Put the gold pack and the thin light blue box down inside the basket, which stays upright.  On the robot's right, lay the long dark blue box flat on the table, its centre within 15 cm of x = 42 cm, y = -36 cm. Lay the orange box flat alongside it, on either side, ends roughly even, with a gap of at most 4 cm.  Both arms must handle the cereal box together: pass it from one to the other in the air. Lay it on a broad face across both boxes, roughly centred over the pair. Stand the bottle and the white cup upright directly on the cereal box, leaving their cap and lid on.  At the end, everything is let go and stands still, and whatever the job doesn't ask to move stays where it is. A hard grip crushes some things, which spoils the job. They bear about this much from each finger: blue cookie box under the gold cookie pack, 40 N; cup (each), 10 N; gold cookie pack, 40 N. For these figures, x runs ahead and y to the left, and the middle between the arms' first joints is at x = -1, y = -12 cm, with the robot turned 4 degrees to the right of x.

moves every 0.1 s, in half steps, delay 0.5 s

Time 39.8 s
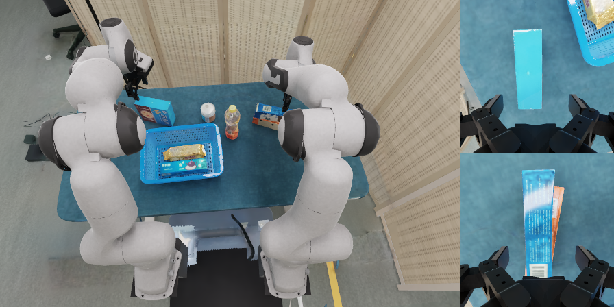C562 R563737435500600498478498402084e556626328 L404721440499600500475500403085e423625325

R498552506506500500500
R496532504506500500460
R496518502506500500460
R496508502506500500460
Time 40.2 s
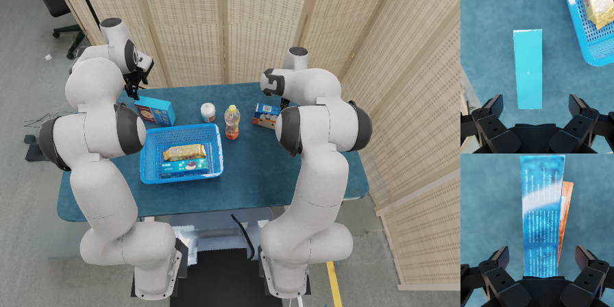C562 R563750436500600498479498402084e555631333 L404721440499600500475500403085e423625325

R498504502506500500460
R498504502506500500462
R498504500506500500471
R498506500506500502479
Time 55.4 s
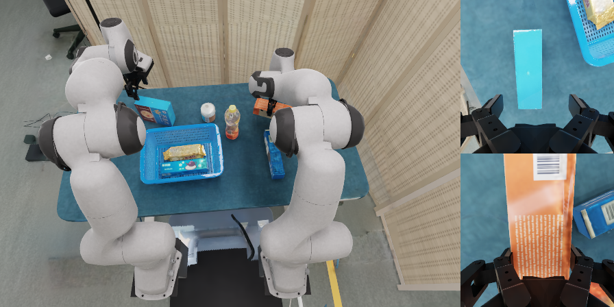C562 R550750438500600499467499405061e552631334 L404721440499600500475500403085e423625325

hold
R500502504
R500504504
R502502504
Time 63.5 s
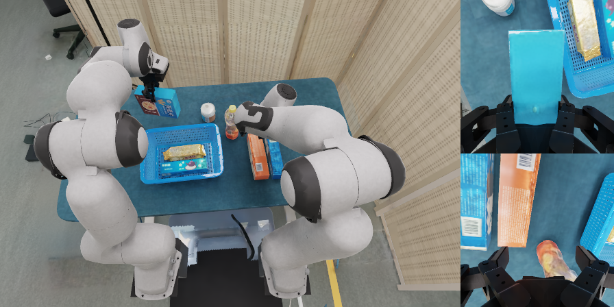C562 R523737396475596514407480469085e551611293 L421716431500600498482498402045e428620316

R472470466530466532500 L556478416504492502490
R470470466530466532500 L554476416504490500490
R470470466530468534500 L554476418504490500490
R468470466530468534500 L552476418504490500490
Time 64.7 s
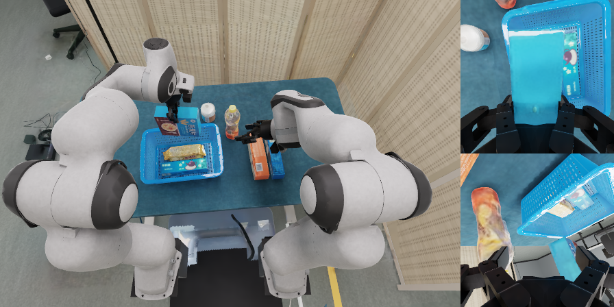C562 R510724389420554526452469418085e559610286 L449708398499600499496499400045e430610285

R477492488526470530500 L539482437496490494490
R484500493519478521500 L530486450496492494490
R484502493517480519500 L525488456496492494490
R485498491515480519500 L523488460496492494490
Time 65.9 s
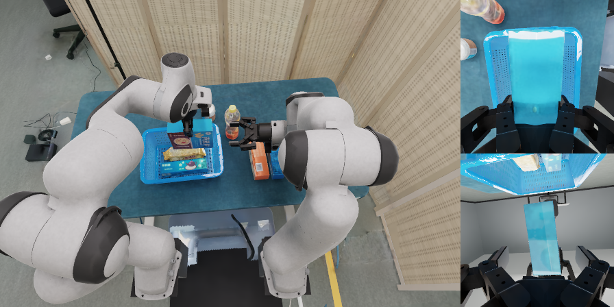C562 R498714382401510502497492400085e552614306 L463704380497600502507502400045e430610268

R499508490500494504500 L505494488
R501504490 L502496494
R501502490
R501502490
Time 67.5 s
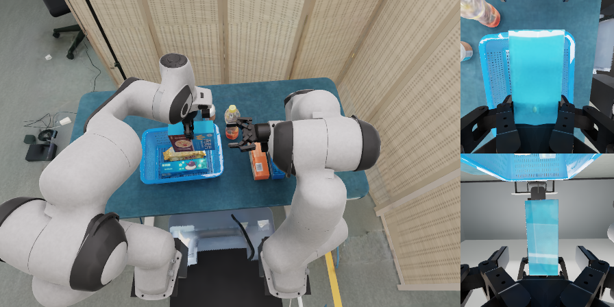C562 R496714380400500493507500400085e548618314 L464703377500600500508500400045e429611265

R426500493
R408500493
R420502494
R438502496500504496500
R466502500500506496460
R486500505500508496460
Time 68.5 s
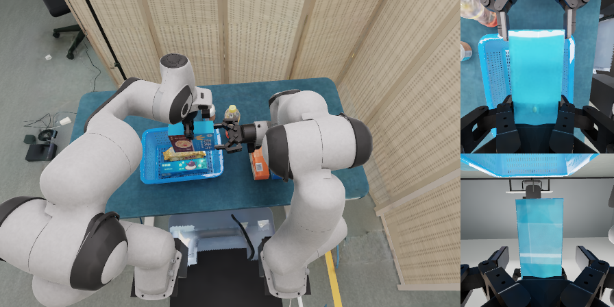C562 R483714378401499489511500401085e545618314 L464703377500600500508500400045e430610266

R498498500498506498480 L502498502
R500498500498506498481 L504498502
R500498500498504498481 L504496500500498500540
R500500500498504498481 L504496500500496500540
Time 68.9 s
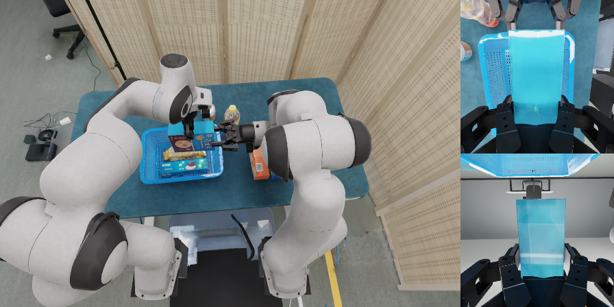C562 R481714378401499490510500401049e544618314 L464703377500600500507500400045e430610266

L502488500500496500540
R498496500 L500484498500498500531
R498486500 L499478492498498502522
R500484500 L495472488496498502513
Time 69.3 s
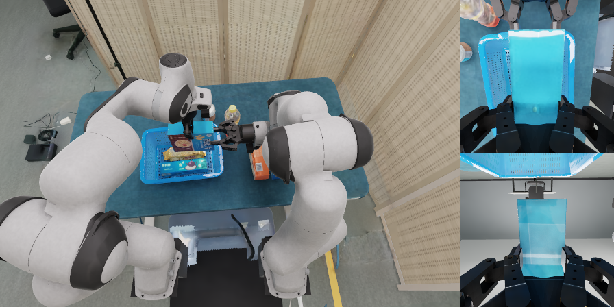C562 R481714378400500491509501400044e545618313 L464703377500600500506500400045e429610266

R500484500 L495458486
R502486500 L493452485
R502490500 L491452485
R502494498 L489460483
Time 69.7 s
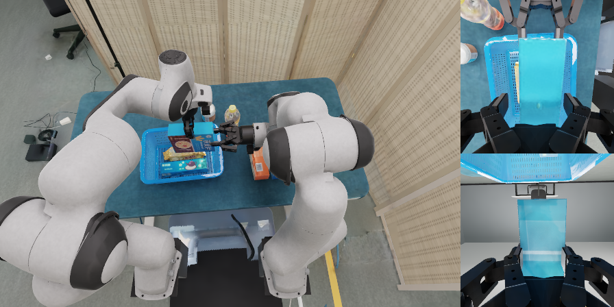C562 R481716378400502493507500400044e545617312 L465700379501600501507501400077e429610266

R502496498 L489474483
L489482485
L489486485
L489488485
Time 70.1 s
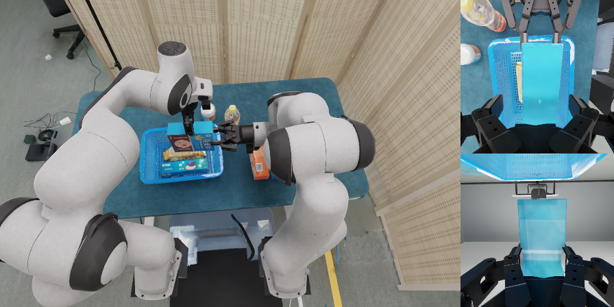C562 R481714379400501493507500400044e545617311 L466693379501600501507501400085e429611265

L487488487
R500504498 L487488487
R500504498 L487486485
L487492485
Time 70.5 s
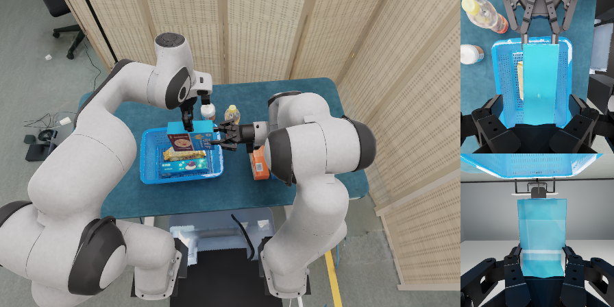C562 R481713379400500493507500400044e545617311 L466688379501600501507501400085e429611264

L487498485
L487504485
L487506485
L489506487
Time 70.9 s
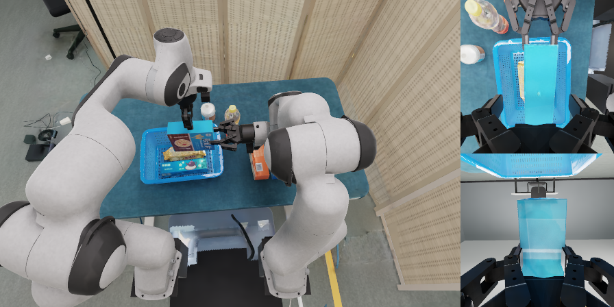C562 R481713378400500493507500400044e545617311 L466685379501600501507501400085e429611264

L491506491
L492506493
L494506496
L494504498
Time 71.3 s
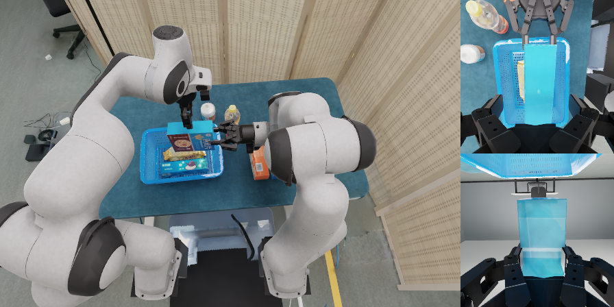C562 R481713378400500493507500400044e545617311 L466683379501600500507500400085e429611264

L496502500
hold
hold
hold
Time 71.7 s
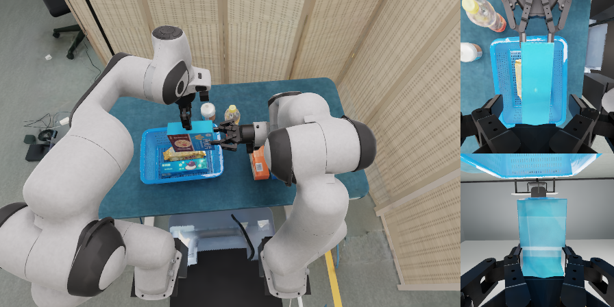C562 R481713378400500493507500400044e545617311 L465684378500600499508499400085e429611263

hold
hold
hold
hold
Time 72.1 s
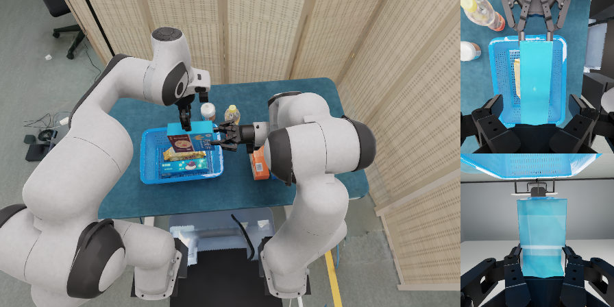C562 R481714378400500493507499400044e545617311 L464684377500600499508499400085e429611263

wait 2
R522504506490500499490
R543508509480500499490
R569512513466500496490
R587514520458500495490
R595514523454502495490
R594514525452502495490
R593516523452502495490 L503514516500494500500
R589516520452500495490 L506526532500486500500
R589518520450500494490 L508544551500478500500
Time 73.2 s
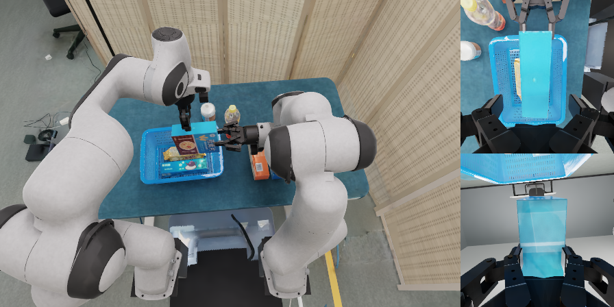C562 R487715378400501492508490401044e546618313 L464684377500600499508499400085e429611263

R589518520450500494490 L511558565498472500500
R589520520450500496490 L515564575496470500500
R589522522450500496490 L516566579496468500500
R589524522450498494490 L518560584496468500500
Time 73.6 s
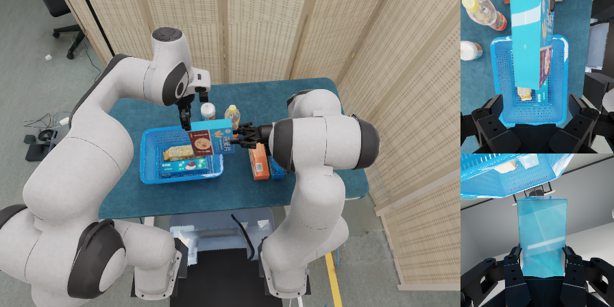C562 R502717380400502493506468405044e549619317 L464684378500600500509500400085e429611263

R591526523450498494490 L520556588496466500500
R589528522450498494490 L520554588496466500500
R589530522450498494490 L520554590498466500500
R589534520450498494490 L520556590498466500500
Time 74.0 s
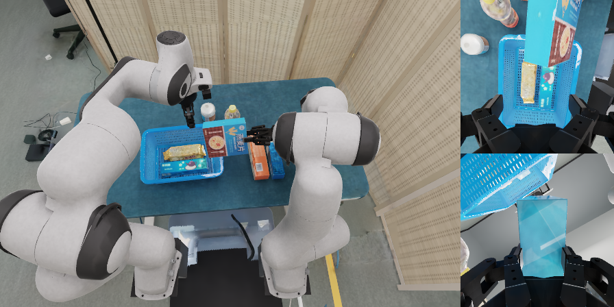C562 R515719382400503493504447416044e552622322 L465692386500600501522501402085e431610271

R589536520450500494490 L520558590496466500500
R587542520450500494490 L520558590496466500500
R585544520450500496490 L520558590496466500500
R583550520450498496490 L521560592498466500500
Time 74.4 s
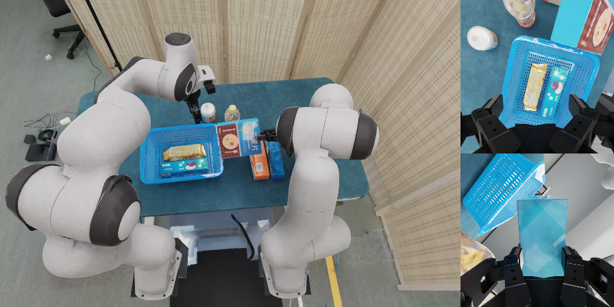C562 R527722383400504492503430429044e554626327 L466700395500600501536501407085e433610281

R581554520450498496490 L521560592498466500500
R577560520450498496490 L519560592498466500500
R575564519450498496490 L519560592498466500500
R561574516448498496490 L519562592498466500500
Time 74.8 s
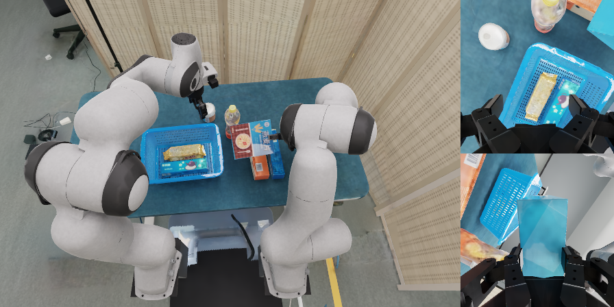C562 R540727385400505492500415447044e558632334 L468708405500600501551501414085e434612294

R547584513448496496490 L517562593498466502500
R527588512460496497490 L518560589498466502500
R513590511472496500490 L518558587498466502500
R503572510484496501490 L520554582498466502500
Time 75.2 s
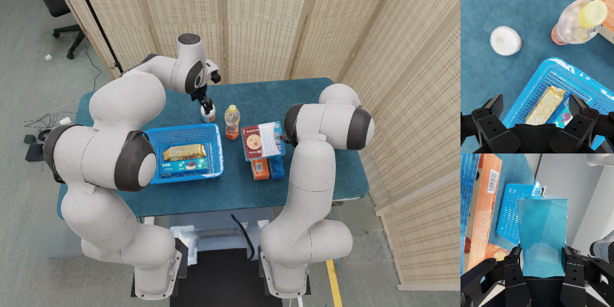C562 R553735387401506491497404472044e563642342 L470718417500600501566500425085e436616308

R501554512492498501490 L520550578500466502500
R503534514 L519546572500466502500
R505520516 L517544565500468502500
R507514519500504502528 L518540561500468502500
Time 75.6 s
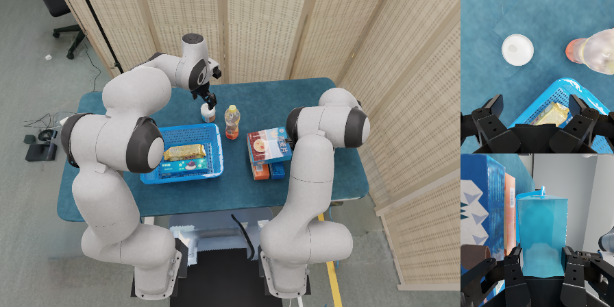C562 R560746388401507490494400494044e567652349 L471726428501600500577499437085e437622320

R507514517500504500528 L516538559500466502500
R507514517500504500528 L515526545500476502500
R507518517498504498520 L514518533500484502500
R507518517498504498511 L513510521498492502500
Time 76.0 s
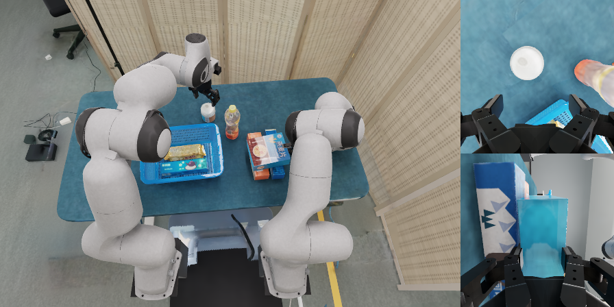C562 R559755387401506487494400499044e568659352 L472733436501600500587499450085e439629328

R505518516 L511504515
R527516518 L511502513
R551514518 L509502509
R565494517501504490500 L510504505
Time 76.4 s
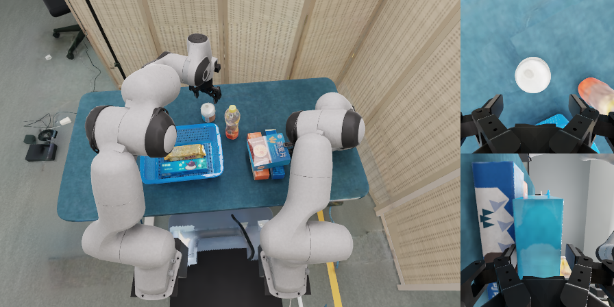C562 R559754387401504487496400499066e569660352 L473737442501600500593499463085e440633334

R569470513501502484500 L508504501
R552440508502500474500 L504502500
R530422504502498470500
R510414503504498468500
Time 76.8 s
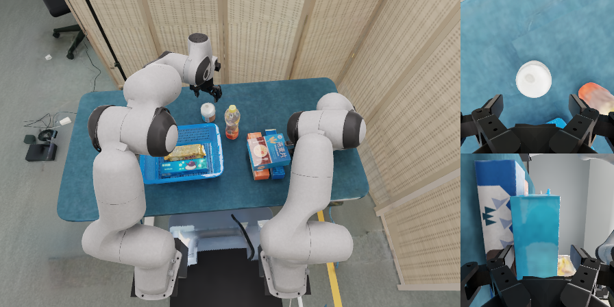C562 R561755388401504487496400500072e570661352 L474738444501600501593499465085e441635335

R496424500504500468500
R487446491502502476500
R485460485501504480500 L500500496
R487472483501504482500
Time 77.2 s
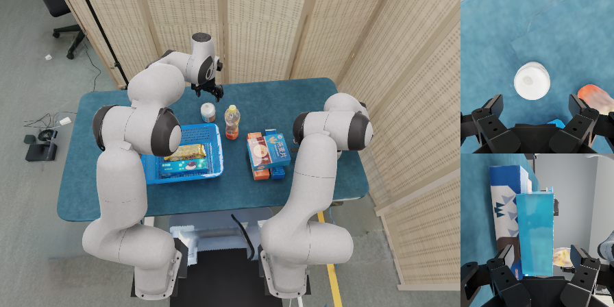C562 R571752390401510489490401499072e574659351 L475739445500600500594500465085e442636336

R491478483501504484500
R493480483499504486500
R493480485501504486500
R493480485501504486500
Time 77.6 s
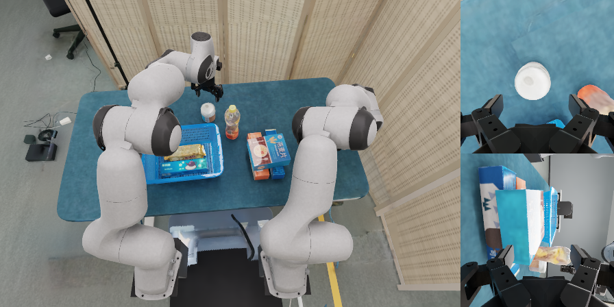C562 R573741392403523487478403497072e570649346 L475738445500600499594500466085e442637336

R493480485501502486500
R491480487501502488500
R491486487501502490500
R491494487501504492500
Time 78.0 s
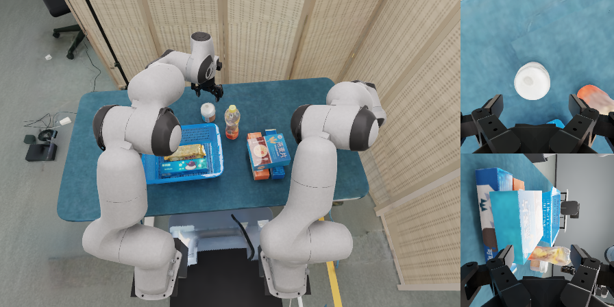C562 R573737392405528488473404496072e568644343 L475738445500600499594499466085e442637336

R491498485501504492500
R493502485500504494500
R493502485500502494500
R493500487500502494500
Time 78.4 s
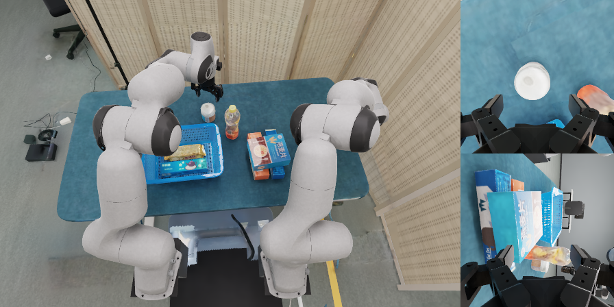C562 R573734392406531488469405496072e566641341 L475738445500600499594499466085e442637336

R493498489
R493496491
R496496496
hold
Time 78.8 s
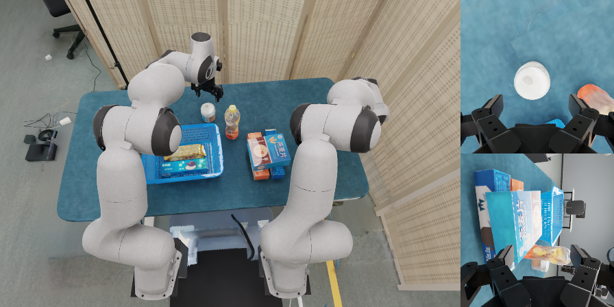C562 R573734392406532488468405496072e566639340 L475739445500600499594499465085e442637336

hold
R502504502
R502504502
R502504502
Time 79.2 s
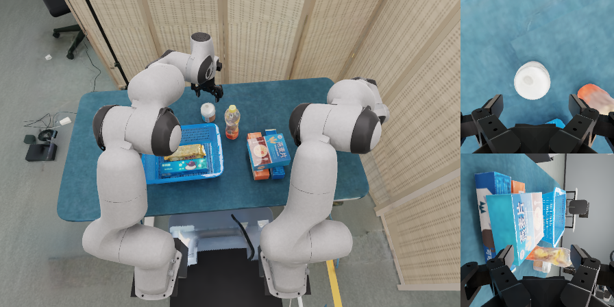C562 R572734390407534489466406496072e565637338 L475739445500600499594499465085e442637336

R502504502
R502504502
R502504502
R502504502
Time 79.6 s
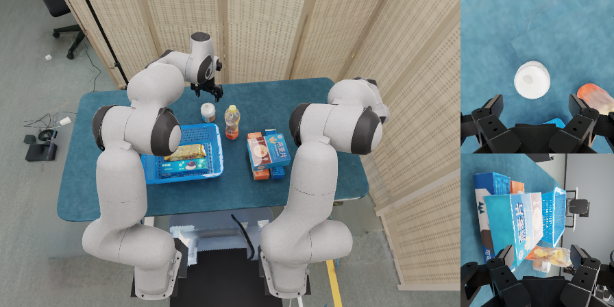C562 R572733390407535490466406496072e565636338 L475738444500600499594499465085e442636336

R502504502
R517488513497502488488 L499520508
R532472524498506476488 L497540512
R548450536497510462491 L495562518
R553428542497512454500 L494578522502498500500
R538432533500510466500 L496568522
R536428533501510464500 L498572522
R542434533499512462500 L499574520
R532452524498508470500 L499558518
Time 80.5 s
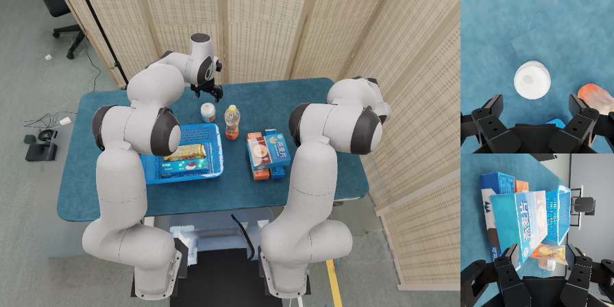C562 R575734392409541491459409498060e564635337 L474740444501600499594499465085e442637336

R534448527498510466500 L499566518
R540446529497512460500 L499574516
R544442531495514452500 L499584516
R544436535498514450500 L499592516
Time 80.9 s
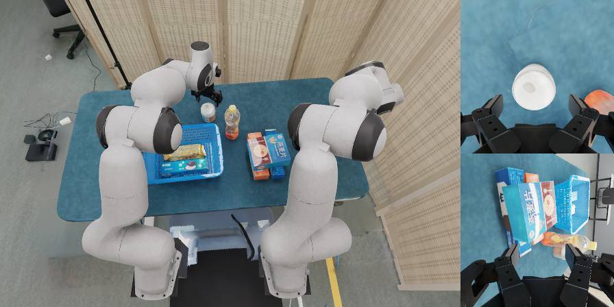C562 R582725398419559495441419502060e561628330 L474749445501600499594499466085e442640339

R540436533498514450500 L497582514
R538440529498514450500 L499568514
R536446525498516450500 L499546516
R534452523497516452500 L499528518
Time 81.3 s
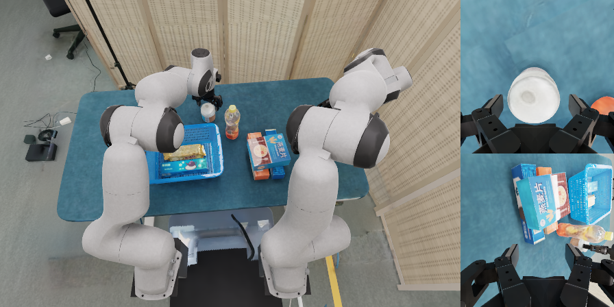C562 R588720402430572497428430506060e559624325 L474756445502600499594498466085e442643342

R531456520497516452500 L501516518502500504483
R529462518497516452500 L501514518502500504483
R527466516497516452500 L501516518502500504486
R523468514499516452500 L503516516
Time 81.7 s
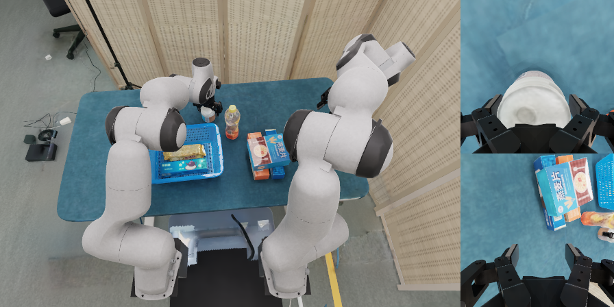C562 R596711408456590499411457514060e556619317 L474769445502600499594498467085e443648345

R516480505500512468500 L503490516
R506492498501508484500 L501464514
R503502490502504496500 L501436510
R507508486 L500410504
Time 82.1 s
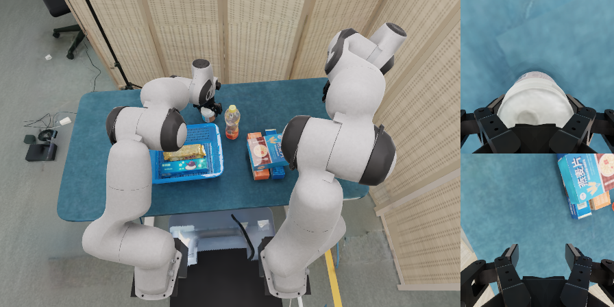C562 R601705411479598500404480520060e554617311 L473769445502600499594498467072e443649345

R505508486 L496388496
R501506488 L495378490496500504500
R497504492 L495382484496500504500
R496502496 L495396482496500504500
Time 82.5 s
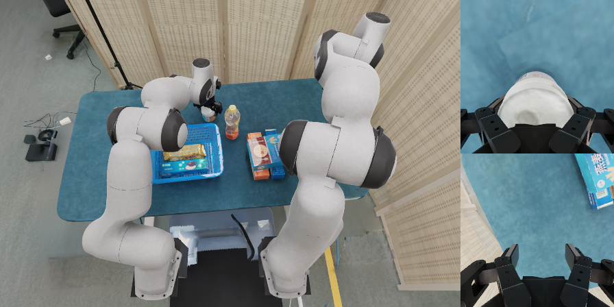C562 R604700415501600499403501526060e552615308 L474768447502600500594498466068e443649345

L495414480496500504500
L497436480494500504500
L497448482494500502500
L495456482
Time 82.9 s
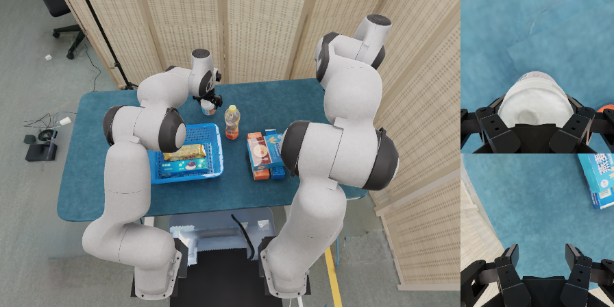C562 R605701413501600500404501527060e553615307 L474756449502600502594499466068e443645343

L497458484
L495458486
L497458486
L497458486
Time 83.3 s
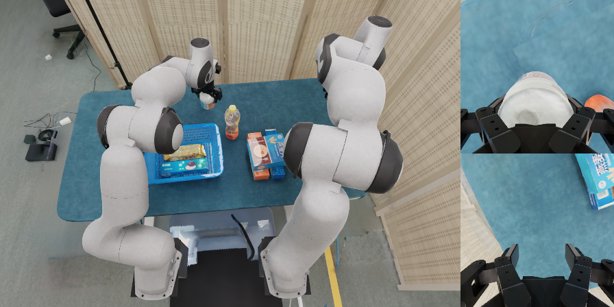C562 R604701413500600501404500527060e554614306 L474746448501600502594500466068e442640339

L497458486
L497462486
L497468486
L497474486
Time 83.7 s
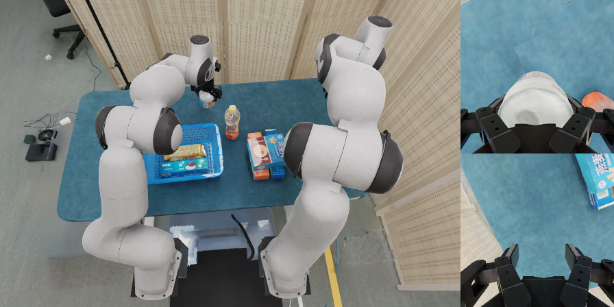C562 R604701413500600501404500527060e554614306 L474742448501600502594500466068e442639338

L497478486
L497478486
L497480490
L498484494
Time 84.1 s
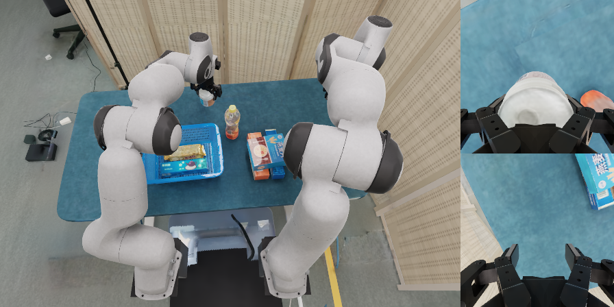C562 R604701413500600501404500527060e554614306 L474739448501600502594500466068e442638337

L500492496
hold
L500504500
L500506502
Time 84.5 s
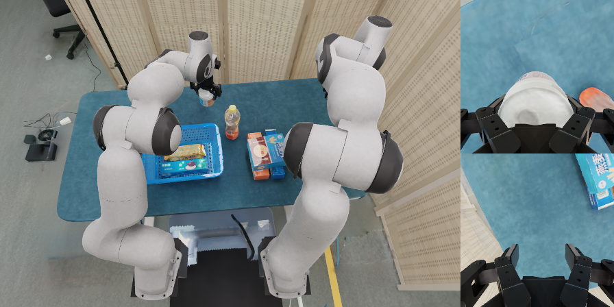C562 R604701413500600501404500527060e554614306 L473738447501600500594499466068e442637337

L498506502
L500506502
L500506502
L500506502
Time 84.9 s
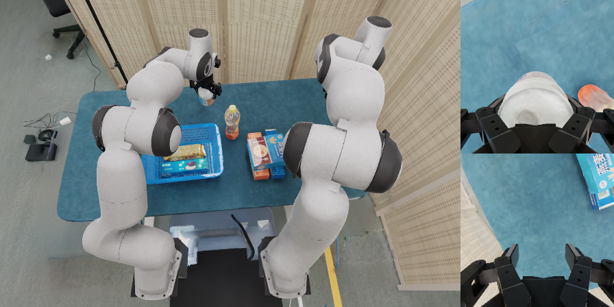C562 R604701413500600500404500527060e554615306 L473735446500600499594499466068e442636336

L500506502
L500504502
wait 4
L507490482502502500500
L513480461502504500500
L519468435502506500500
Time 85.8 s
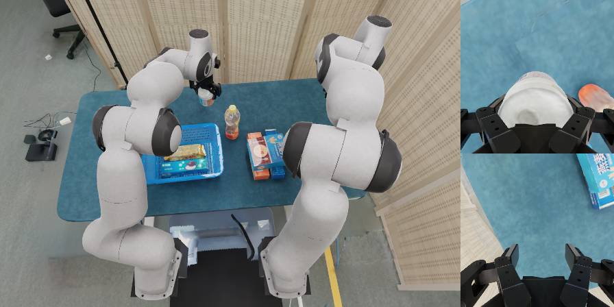C562 R605701413500600500404500527060e554615306 L473736446500600499594499466068e442636335

L522456413502508500500
L523448399502510500500
L522444393504510500500
L518446391504510500500
L516450391504510498500
L516454391504508498500
L518458393504508498500
